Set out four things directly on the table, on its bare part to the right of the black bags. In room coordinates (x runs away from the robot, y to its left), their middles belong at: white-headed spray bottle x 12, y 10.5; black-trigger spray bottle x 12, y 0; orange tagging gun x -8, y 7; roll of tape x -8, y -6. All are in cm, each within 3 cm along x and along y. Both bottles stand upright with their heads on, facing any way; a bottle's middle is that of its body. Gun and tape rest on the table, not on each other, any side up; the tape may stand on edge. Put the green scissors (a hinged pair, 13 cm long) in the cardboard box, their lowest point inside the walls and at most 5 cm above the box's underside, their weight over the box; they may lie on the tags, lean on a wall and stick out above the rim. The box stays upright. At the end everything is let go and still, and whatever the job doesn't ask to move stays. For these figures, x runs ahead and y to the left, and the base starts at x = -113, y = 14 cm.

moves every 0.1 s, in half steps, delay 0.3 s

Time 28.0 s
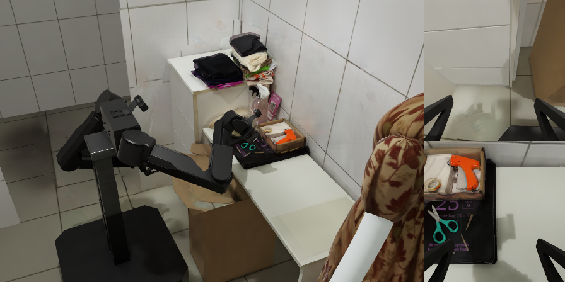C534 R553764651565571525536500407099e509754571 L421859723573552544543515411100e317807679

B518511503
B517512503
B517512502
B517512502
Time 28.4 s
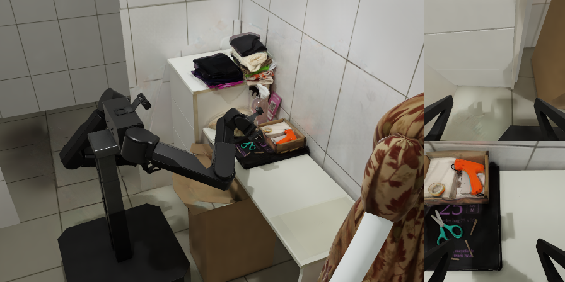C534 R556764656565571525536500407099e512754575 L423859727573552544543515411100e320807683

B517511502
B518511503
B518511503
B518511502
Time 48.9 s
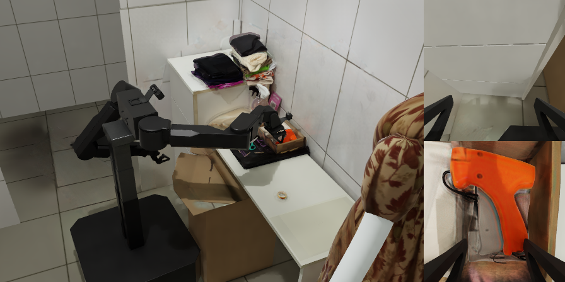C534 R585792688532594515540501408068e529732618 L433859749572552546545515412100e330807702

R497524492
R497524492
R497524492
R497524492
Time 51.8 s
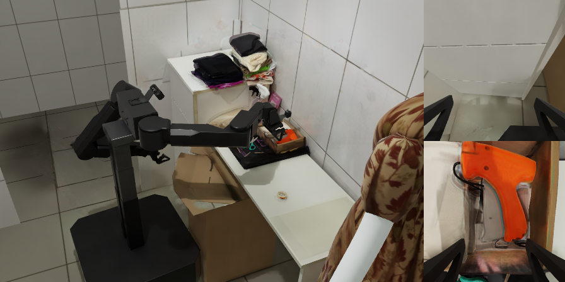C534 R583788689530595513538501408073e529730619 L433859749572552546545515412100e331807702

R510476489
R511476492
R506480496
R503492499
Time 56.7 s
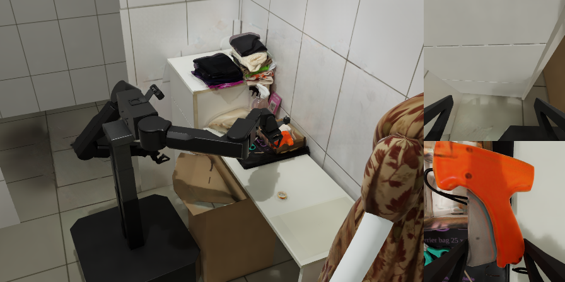C534 R577785667529595512537501407063e525728596 L433859749572552546545515412100e330807702

R469512430
R469516430
R469520430
R467522429
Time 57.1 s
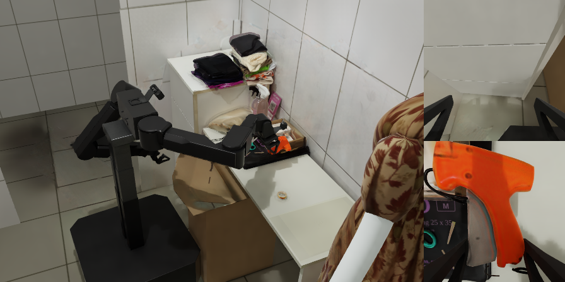C534 R571784652531594513537500407063e519728581 L433859749572552546545515412100e330807702

R469528430
R468532432
R469534434
R467536433
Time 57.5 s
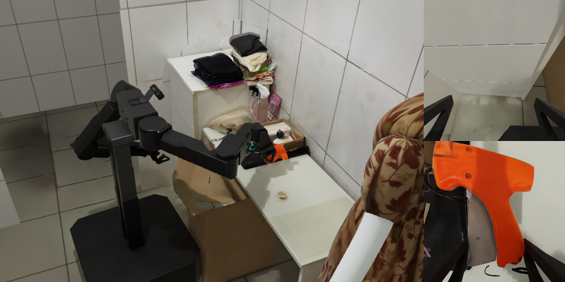C534 R566788640531594513537501407063e513730569 L433859749572552546545515412100e330807702

R478522455
R478522459
R481520463
R476524454
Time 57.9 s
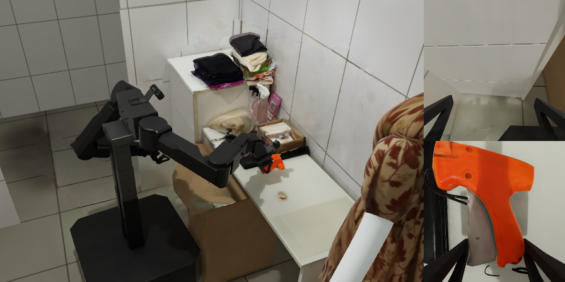C534 R561794628532594513537500407063e506732560 L433859749572552546545515412100e330807702

R483516462
R489516481
R491522491
R490526488
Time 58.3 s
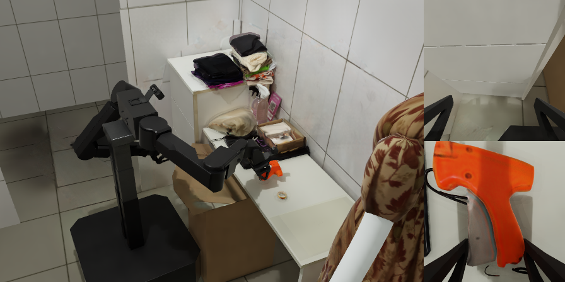C534 R559798623532594513537500407063e502732556 L433859749572552546545515412100e331807702

R490522488
R493516487
R493516487e493510492
R494518486e493510492
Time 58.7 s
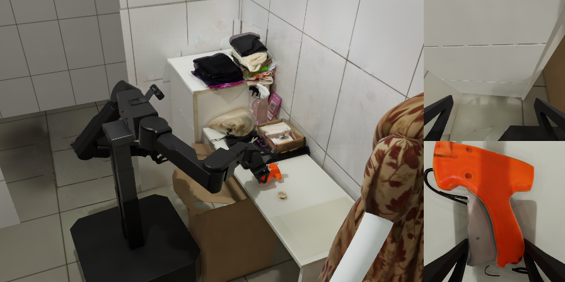C534 R558802621532594513538500407063e501733555 L433859749572552546545515412100e331807702

R497512487
R500502487
R500502487
R498500486
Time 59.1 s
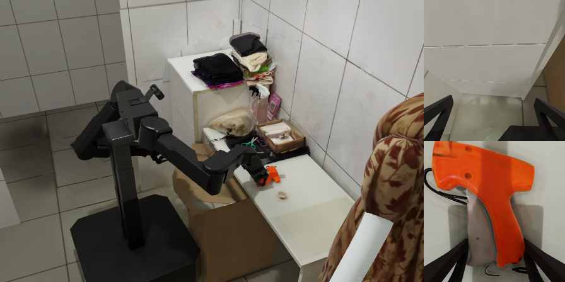C534 R557806621531594513538501407063e501735555 L433859749572552546545515412100e331807702

R498500486
R500500487
R500500487
R499500488
R500500491
R500500496
hold
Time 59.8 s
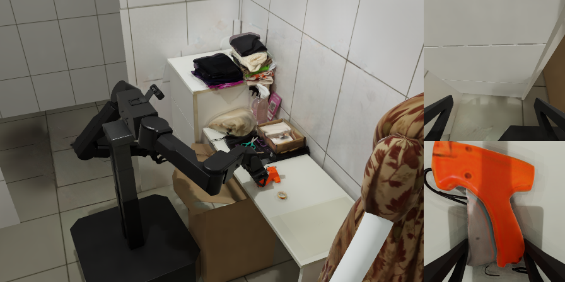C534 R557806620531594513538501407063e501735555 L433859749572552546545515412100e331807702

hold
R500498500500500500523
R501498498500500500523
R501498498500500500517
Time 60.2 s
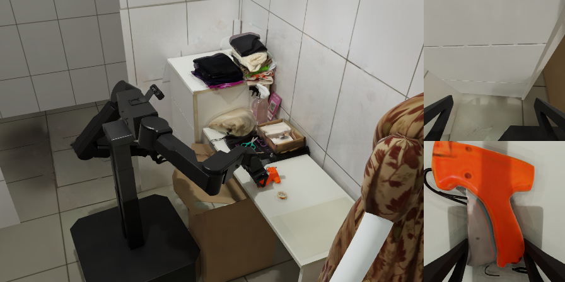C534 R557806620532594513537500407063e501735554 L433859749572552546545515412100e331807702

hold
hold
hold
hold
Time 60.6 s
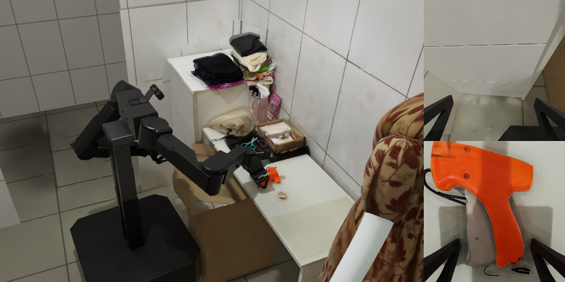C534 R557806619532594513537500407085e500735554 L433859749572552546545515412100e331807702

R499468502
R500440500
R507416522504496493500
R508404545506490492500
R500432570505482494496
R501456586505476491500
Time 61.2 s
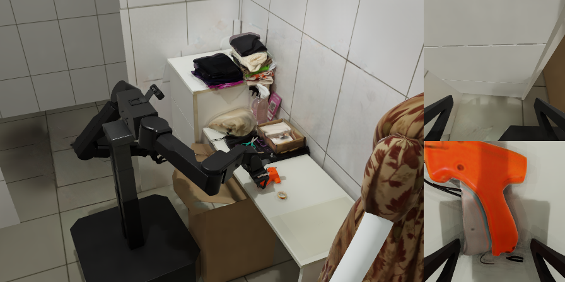C534 R556802617528595510536499407085e500734554 L433859749572552546545515412100e331807702

R493472597504474497494
R493470593504476497500
R497468589505476496494
R498470587505476496500e535508541
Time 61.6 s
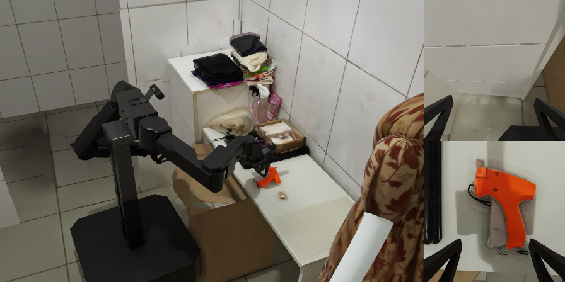C534 R556794627529595514545499411080e502733556 L433859749572552546545515412100e331807702

R499470585505478496495e536508543
R495480585504480497500
R491490579500480500495
R492486581503478499500
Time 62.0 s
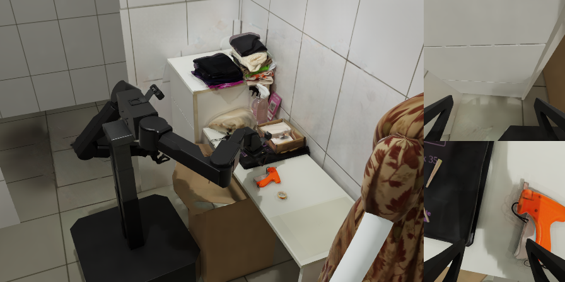C534 R555790642528594520558500418073e509734564 L433859749572552546545515412100e331807702

R496482579501480498494
R498478578501480498500
R498474582502478496495
R499472580505480496500
